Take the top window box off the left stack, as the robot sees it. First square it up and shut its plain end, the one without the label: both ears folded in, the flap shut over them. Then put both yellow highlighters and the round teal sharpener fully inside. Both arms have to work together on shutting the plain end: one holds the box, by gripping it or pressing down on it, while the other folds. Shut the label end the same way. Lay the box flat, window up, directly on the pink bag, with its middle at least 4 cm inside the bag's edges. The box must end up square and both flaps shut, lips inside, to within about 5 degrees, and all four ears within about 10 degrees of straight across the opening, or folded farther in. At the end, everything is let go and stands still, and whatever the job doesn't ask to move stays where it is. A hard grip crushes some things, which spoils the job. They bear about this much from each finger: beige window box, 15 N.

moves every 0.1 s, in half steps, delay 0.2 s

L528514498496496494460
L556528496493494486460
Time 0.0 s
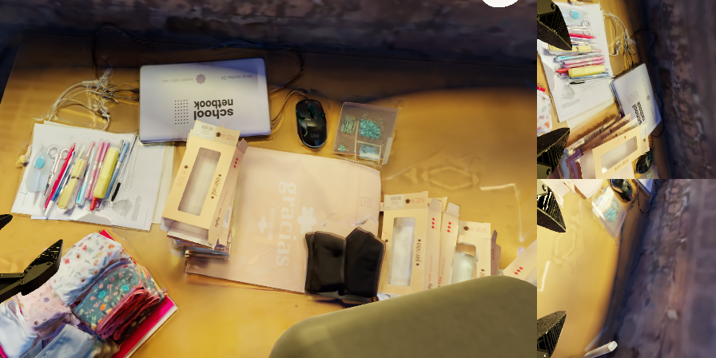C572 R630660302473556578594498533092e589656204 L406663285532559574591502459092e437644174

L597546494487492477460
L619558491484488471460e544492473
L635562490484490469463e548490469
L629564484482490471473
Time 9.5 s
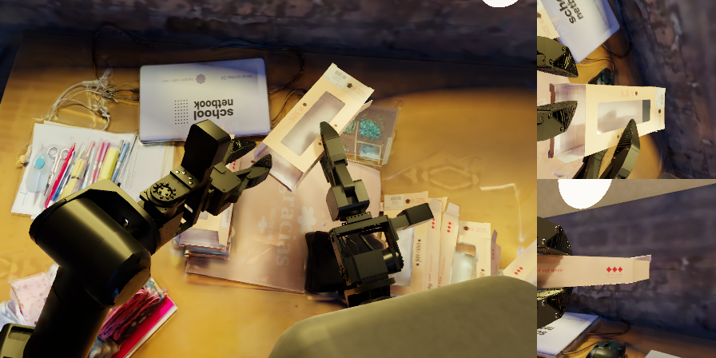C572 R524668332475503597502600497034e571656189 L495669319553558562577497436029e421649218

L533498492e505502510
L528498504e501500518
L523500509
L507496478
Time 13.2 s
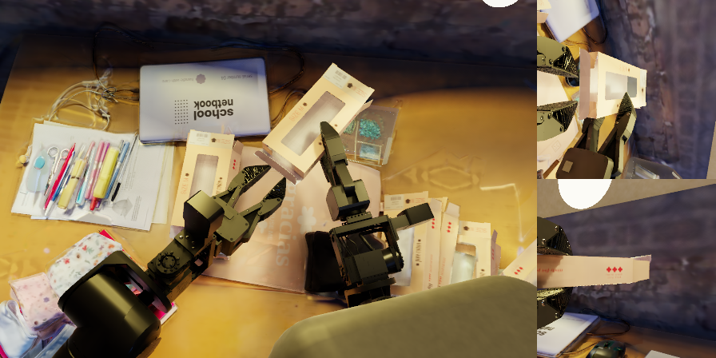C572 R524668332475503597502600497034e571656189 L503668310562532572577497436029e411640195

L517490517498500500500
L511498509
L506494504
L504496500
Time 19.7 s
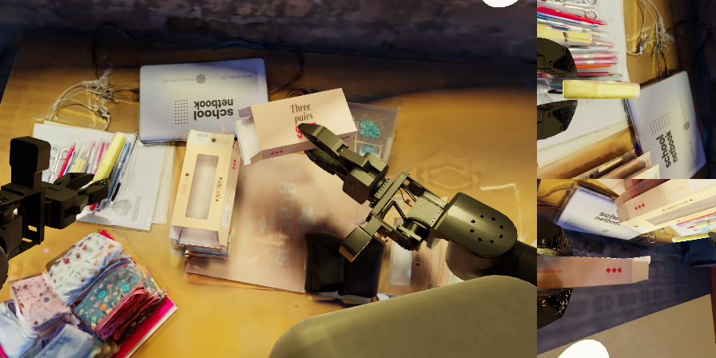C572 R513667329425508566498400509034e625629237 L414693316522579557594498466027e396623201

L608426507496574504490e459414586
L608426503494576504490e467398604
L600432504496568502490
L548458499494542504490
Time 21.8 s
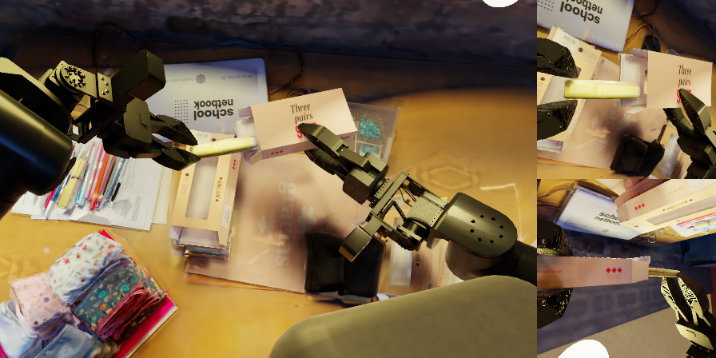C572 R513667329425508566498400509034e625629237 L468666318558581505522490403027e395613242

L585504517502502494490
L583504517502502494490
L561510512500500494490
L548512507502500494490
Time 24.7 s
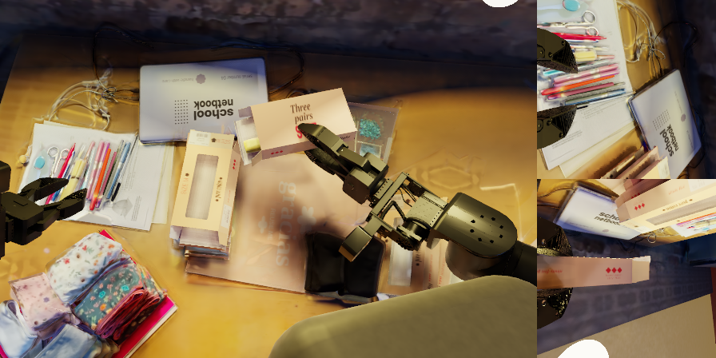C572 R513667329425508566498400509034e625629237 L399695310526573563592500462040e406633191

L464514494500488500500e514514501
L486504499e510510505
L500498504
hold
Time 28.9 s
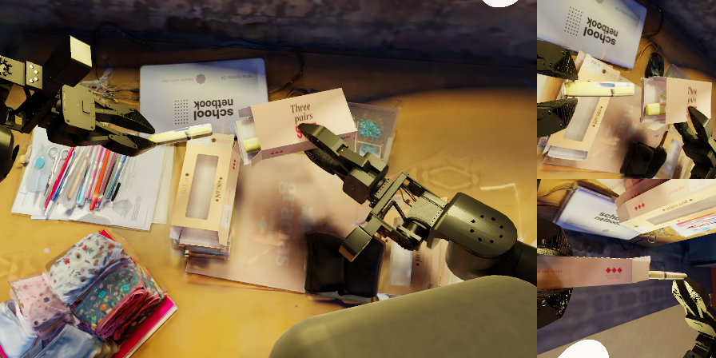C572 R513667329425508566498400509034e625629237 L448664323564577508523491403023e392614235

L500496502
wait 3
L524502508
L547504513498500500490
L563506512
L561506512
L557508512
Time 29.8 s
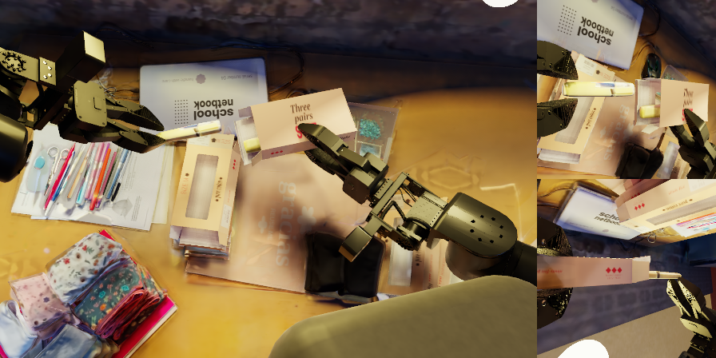C572 R513667329425508566498400509034e625629237 L453664325564577508524490403023e394616238

L554508509
L554506509
L556506510
L567506512500502498490
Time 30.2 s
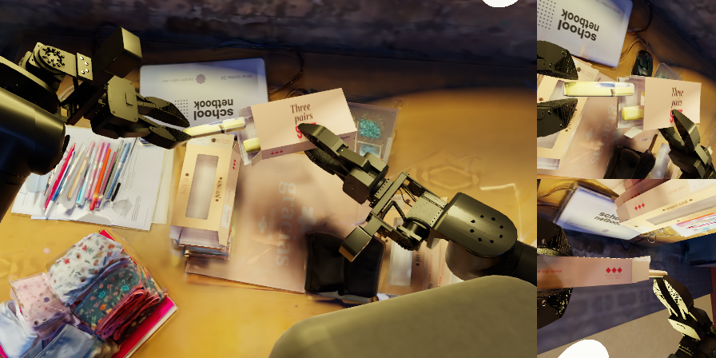C572 R513667329425508566498400509034e625629237 L464665328564577508524490403023e399620244

L579506515
L583506515500502496490
L581506513
L561510510500500494490
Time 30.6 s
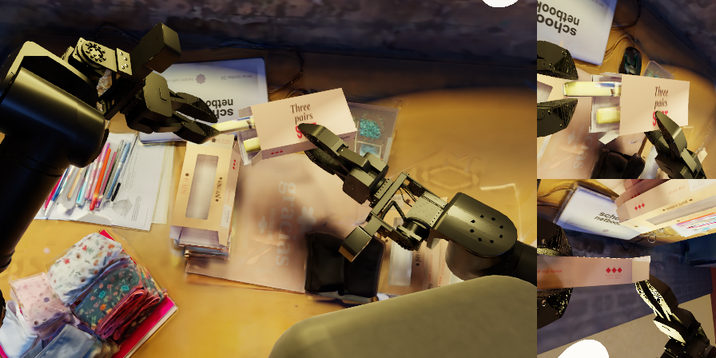C572 R513667329425508566498400509034e625629237 L477667331565576507523490403023e406624250

L546512507501500492490e532528506
L522512503500500496514
L508506499500500498508
L500500500500500500505
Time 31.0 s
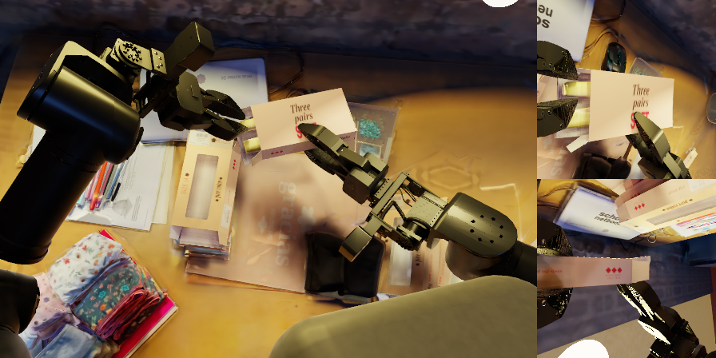C572 R513667329425508566498400509034e625629237 L488668333567573508522490403023e412628253

hold
hold
hold
hold
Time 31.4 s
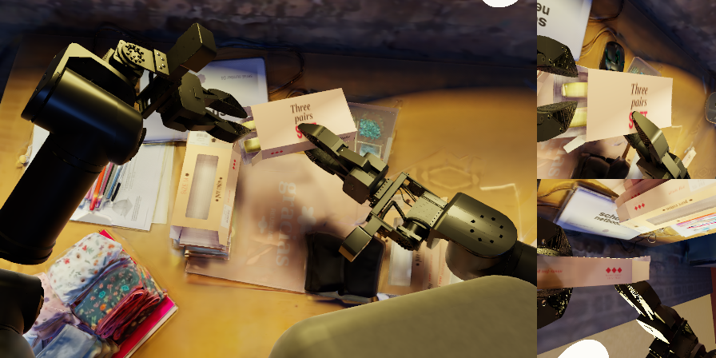C572 R513667329425508566498400509034e625629237 L489669333568573508522490403030e413630253

L486498497503500488500
L472494494506500474500
L459500487506494472507
L461502482506492474507
L484508475506496476506
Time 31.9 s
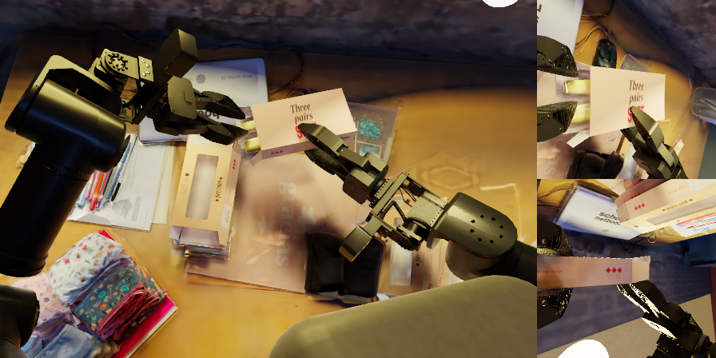C572 R513667329425508566498400509034e625629237 L487667332576564509520490403031e411632247

L500514476503496480500
L519512487501496484500
L528506500503498484500
L536500508505498484500
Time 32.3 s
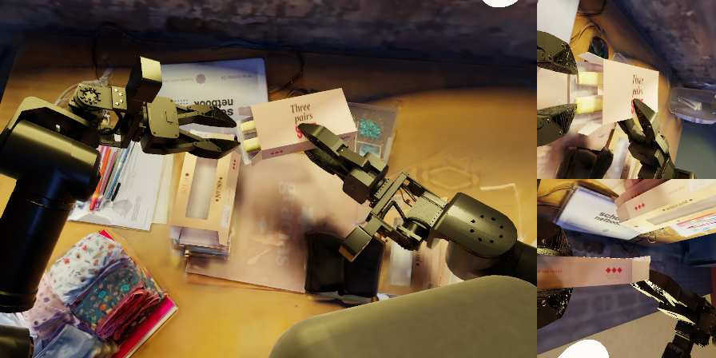C572 R513667329425508566498400509034e625629237 L485669327585551513521490403037e410637237

L537502510503498486500
L540498509501498488500
L540500509501498488500
L524500504501500492500
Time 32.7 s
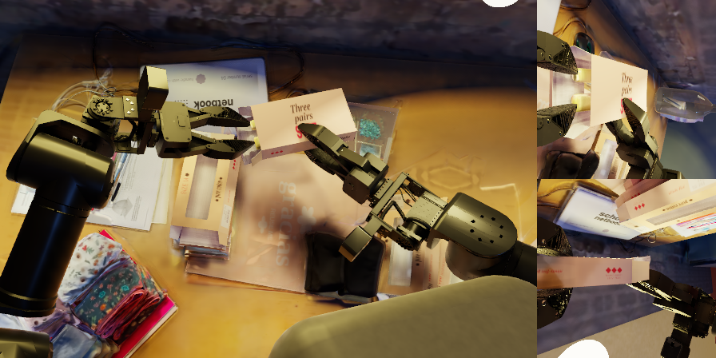C572 R513667329425508566498400509034e625629237 L492669329589543516522491403037e414641235

L510500501
hold
hold
hold
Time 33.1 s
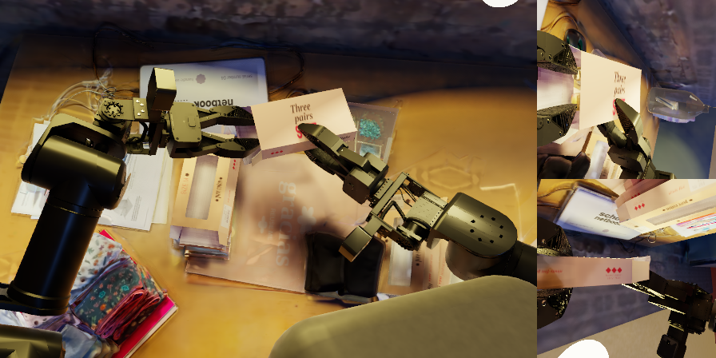C572 R513667329425508566498400509034e625629237 L496669329591539516522490403037e416642236

hold
L476490494499502512500
L451482489496502524500
L414480491498496528509
L392488489498490524509
L371506486499480516507
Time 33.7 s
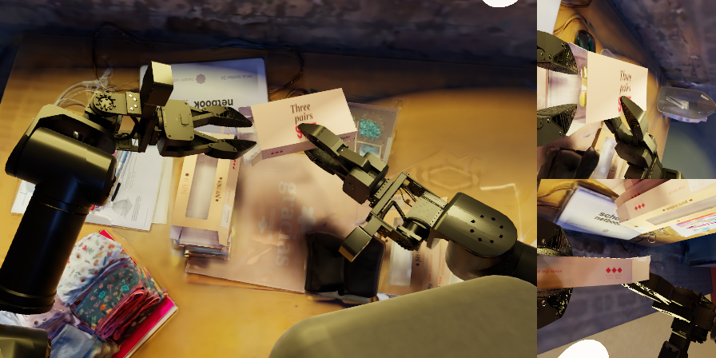C572 R513667329425508566498400509034e625629237 L490667328587548515522490403038e412639235

L363518485503474508500
L357528485504472506500
L355528485502472506500e487496419
L353526487503470508500e497500426
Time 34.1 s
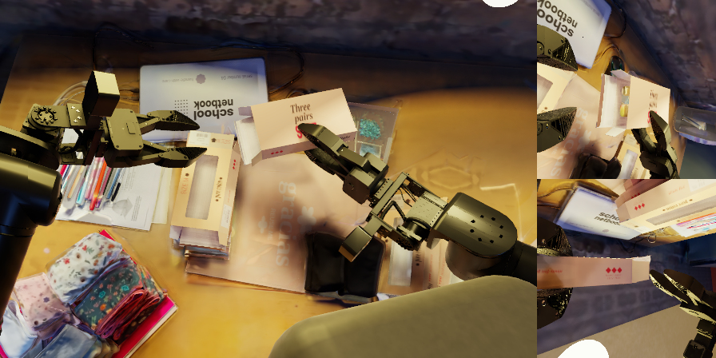C572 R513667329425508566498400509034e625629237 L465669325579555526536493407045e403633224

L357524487504468506500
L357526487502468504500
L356530491502466504500
L360538497502458504500
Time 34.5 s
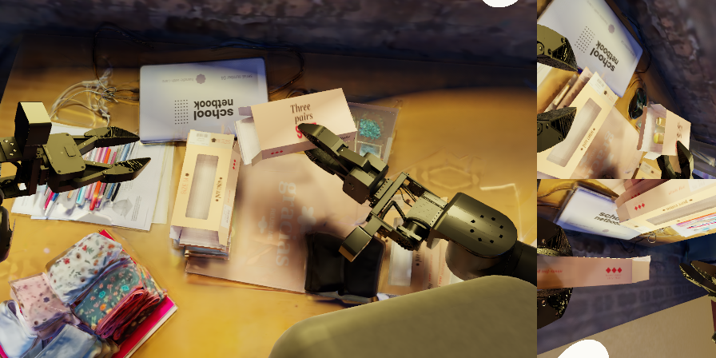C572 R513667329425508566498400509034e625629237 L437674322570558543554497416045e401633210

L364544503502452504500
L367550510502446502500
L369556516500440502500
L374562522500434500500
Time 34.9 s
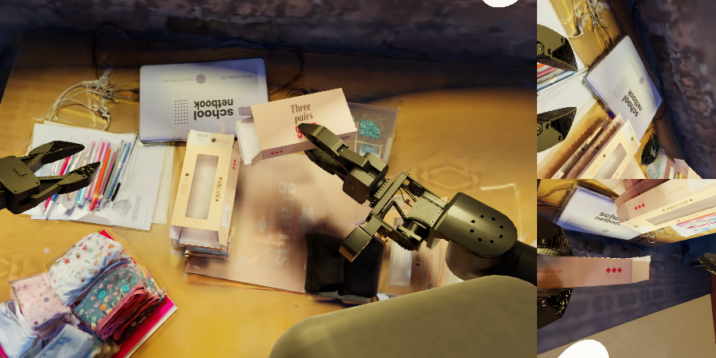C572 R513667329425508566498400509034e625629237 L410682323552558562577500436045e405636202

L380562528500430500500e561554520
L388562529500432498500e564554536
L394556531502436498500
L418540523502452498500
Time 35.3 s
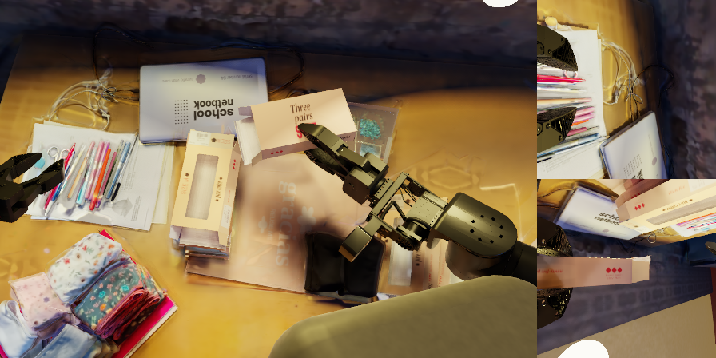C572 R513667329425508566498400509034e625629237 L384695327516560579598500479045e414644203

L445528517502468498500
L471512508502484500500
L490502501
L494498500
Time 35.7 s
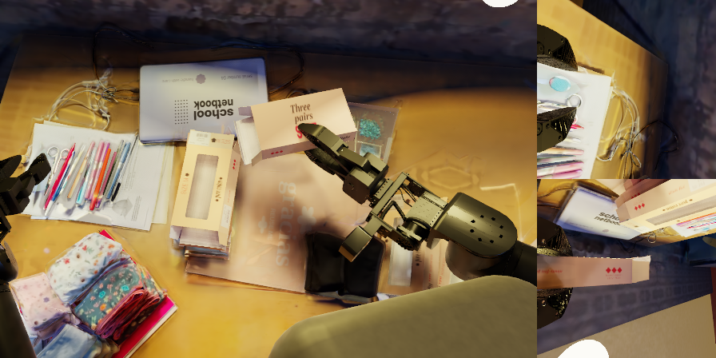C572 R513667329425508566498400509034e625629237 L369703331493559580600500509045e422650211

L494496500
L494496500
L494496500
L496498500
hold
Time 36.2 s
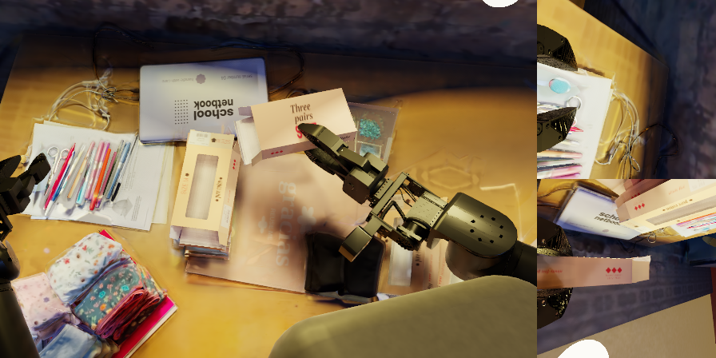C572 R513667329425508566498400509034e625629237 L369704332492559581599499511045e422650211

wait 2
L498516500500516500500
L500532500500532500500
L494544494496528502500
L496542496496520502500
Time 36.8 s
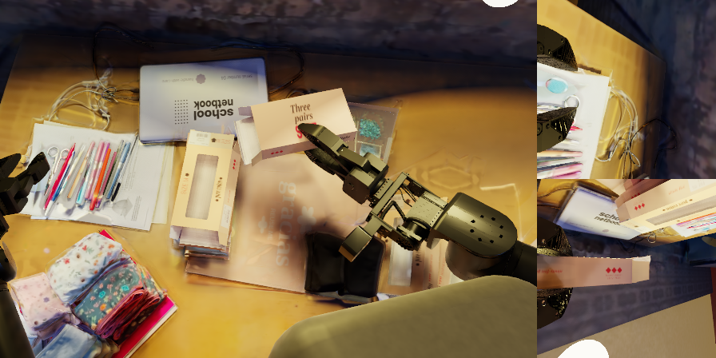C572 R513667329425508566498400509034e625629237 L369704332498557582600500503045e420649212

L502536498498512500500
L502534498
L504522498498500498465
L504508500498500498465
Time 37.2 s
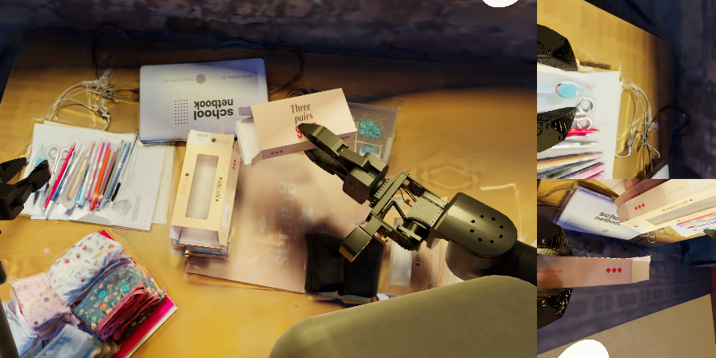C572 R513667329425508566498400509034e625629237 L368712332507558581600501491045e415645216

L502504500500500500472
L502504500500502500490
L504504498500502500492
L504504498498500500492
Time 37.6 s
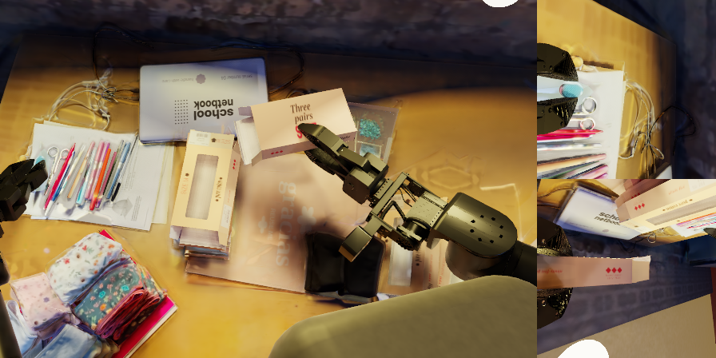C572 R513667329425508566498400509034e625629237 L368713332507558581600500491019e415645217

L502502498498500500492
hold
hold
hold
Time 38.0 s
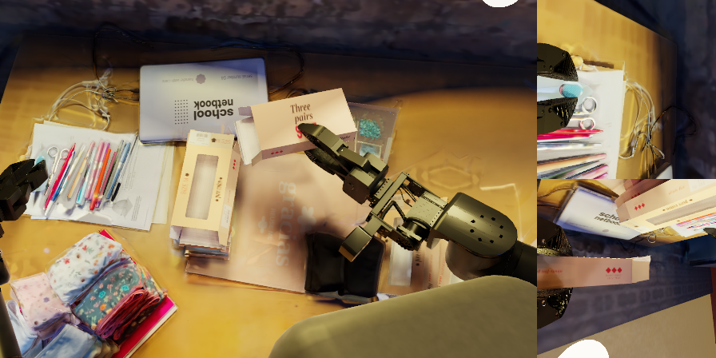C572 R513667329425508566498400509034e625629237 L368713332508559581600500491019e415645216

hold
L502474502
L502448506
L507418510504506500490
L515406509504510500490
L551414493502526502490
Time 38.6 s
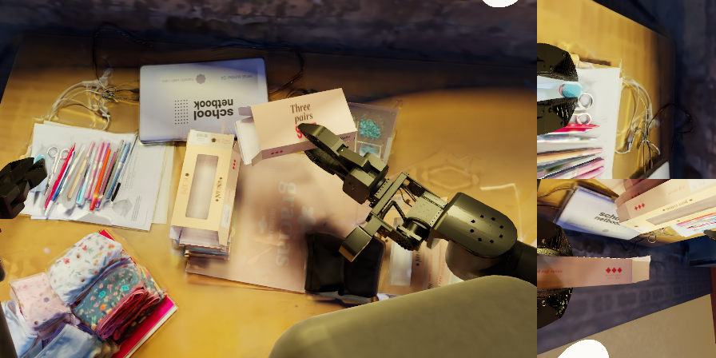C572 R513667329425508566498400509034e625629237 L370708332509560580599499489019e414645214

L583420481502540502490
L602434468502550502490
L612438465502554502490
L618444467500554502490
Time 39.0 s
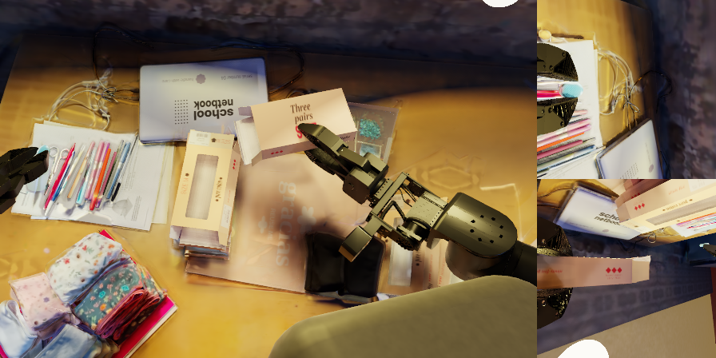C572 R513667329425508566498400509034e625629237 L383692329527559576595499468019e410641208

L622446472502554500490
L628450480502550498490
L627456486500544498490
L632460496500540496490e496500528
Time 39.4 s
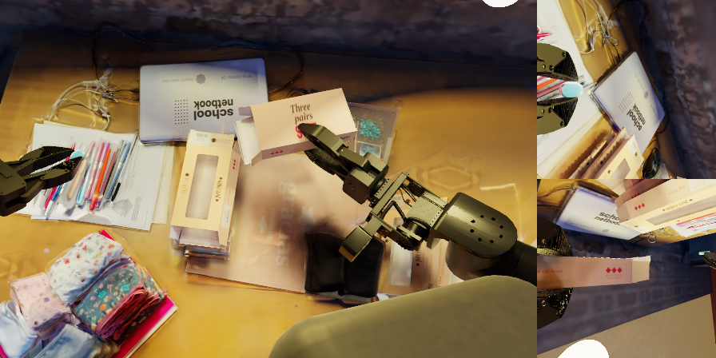C572 R513667329425508566498400509034e625629237 L408681323554558561575499434019e405636204

L636462505500536494490e502506538
L637464513501532492490
L639466515501532490490
L639466517501532490490
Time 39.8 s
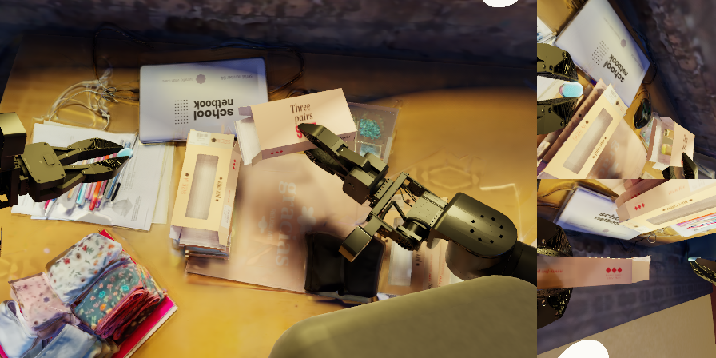C572 R513667329425508566498400509034e625629237 L435675321570556544555496417019e404636209

L641466517499532492490
L635466515501530492490
L629468514501528492490
L598476510500522494490
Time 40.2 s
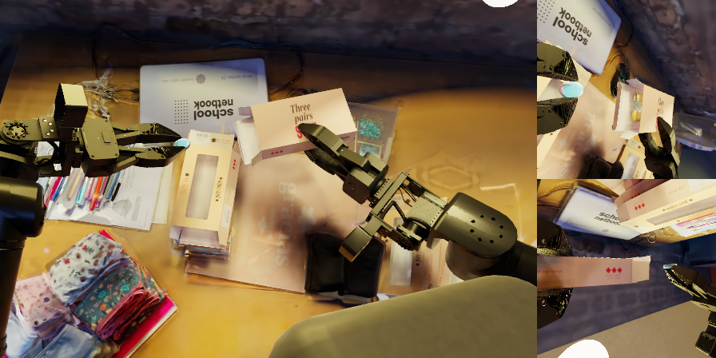C572 R513667329425508566498400509034e625629237 L462669324581552526536491407019e406637222

L569482510500516494490
L532490508500506498490e519510523
L512494505
L504494502
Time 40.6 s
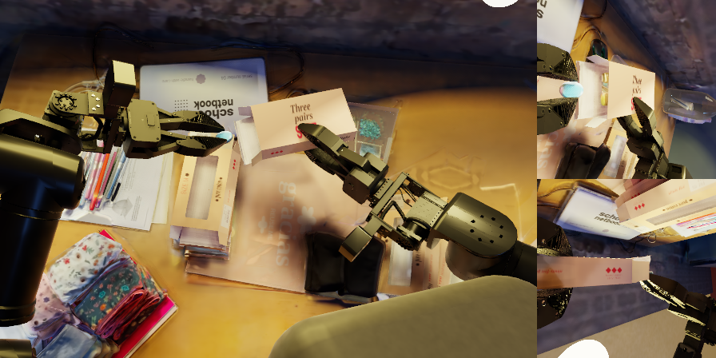C572 R513667329425508566498400509034e625629237 L479665326586549514522490403019e410639232

L500494504
L500494504
L500494504
L500494502
hold
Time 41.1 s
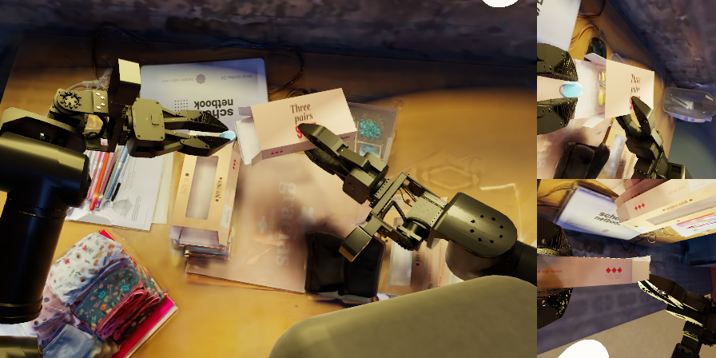C572 R513667329425508566498400509034e625629237 L480665326586549514522490403019e411639233

hold
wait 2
L520508503503498488490
L540514507507496478490
L554526505506496472490
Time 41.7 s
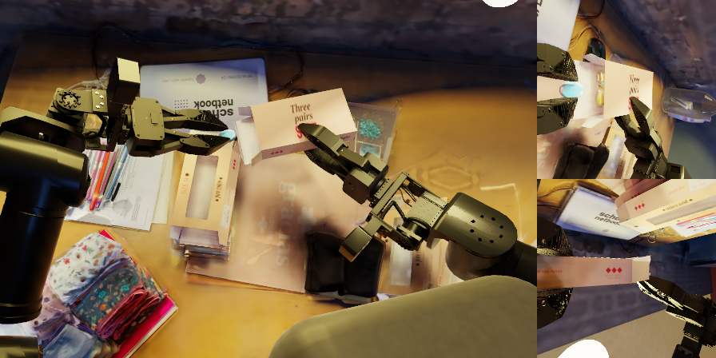C572 R513667329425508566498400509034e625629237 L481664326587547515522491403019e412640233

L556524506504496470490
L554520507502498476490
L554516507501498482490
L548506509503500490490
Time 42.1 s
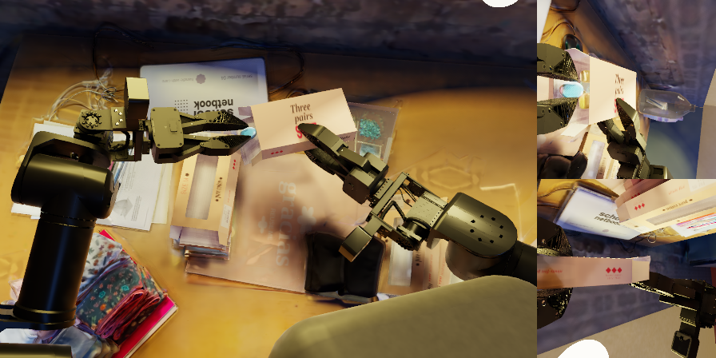C572 R513667329425508566498400509034e625629237 L491668328593530519523492403019e421647230

L542504507500500494490
L524502504500500498514
L510504499500502500512
L506504496500502500509
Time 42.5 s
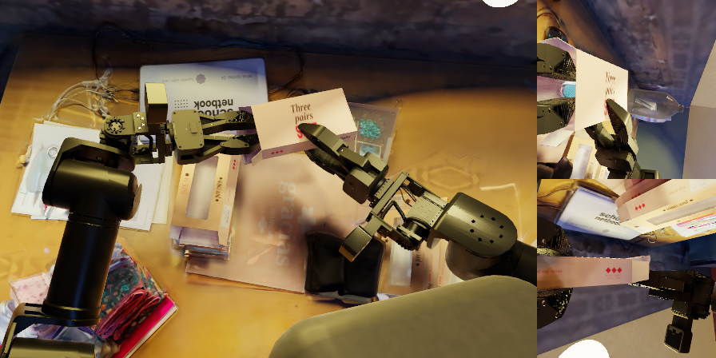C572 R513667330425508566497400509034e625629237 L499669330595523521523491403020e426650231

L502502498
L502502498
hold
hold
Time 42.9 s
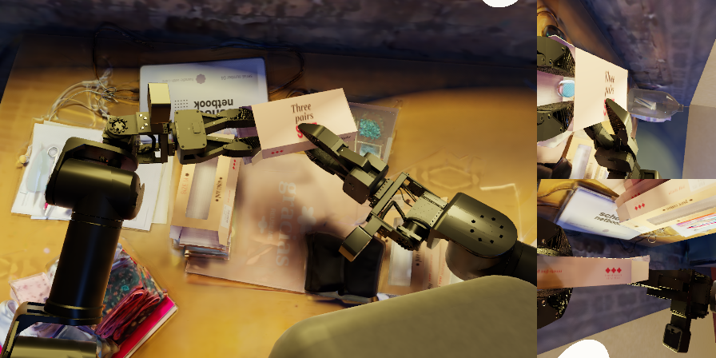C572 R513667329425508566498400509034e625629237 L500669330595523520523491403029e426650232

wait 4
L480498495497502510500
L459494489493504520500
L442488496494504530500
L435482506496504536500
L436488524496504538500
L441494542494506538500
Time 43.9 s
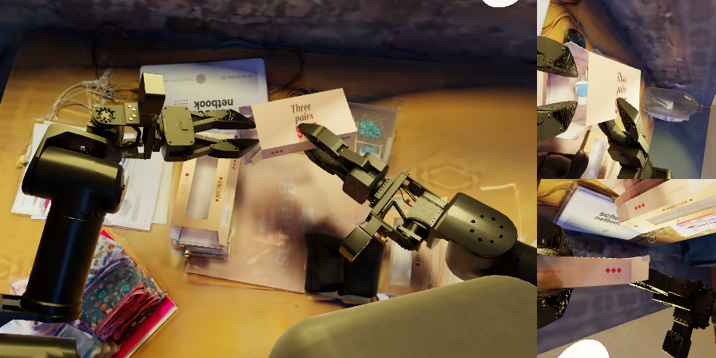C572 R513667329425508566498400509034e625629237 L492669329591538516522489403029e420645234

L467500550497504522500
L489500553499500508500
L514506529
L533502512
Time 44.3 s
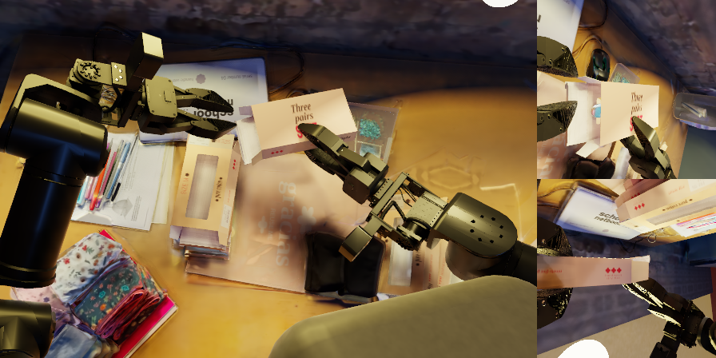C572 R513667329425508566498400509034e625629237 L482668337582556513521491403029e415637245

L529500484
L518496465
L510496467
L507496478
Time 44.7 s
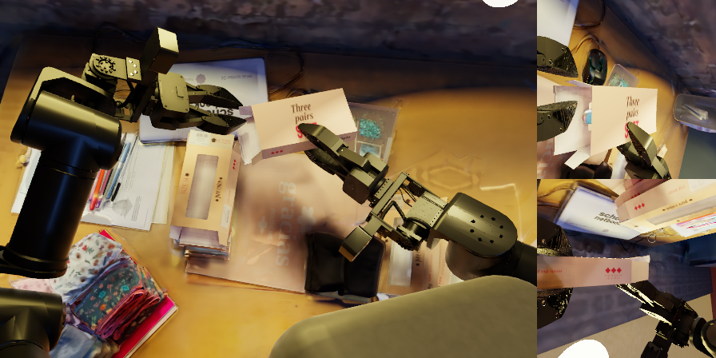C572 R513667329425508566498400509034e625629237 L487669337582556512521490403029e417638247

L511496487
L513496491
L514496495
L520496497
